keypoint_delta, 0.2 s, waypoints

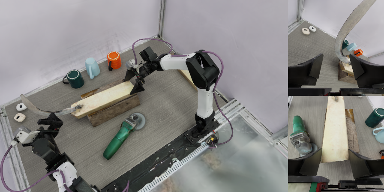R -83 831 605, -84 34 -43, -46 -2 89, 84. L -429 759 358, -58 3 82, 65 -59 48, 83. Camera 969, 0 84 55, 100 0 0

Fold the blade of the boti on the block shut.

R502500501488500522510501483 L504502500515508504516504516
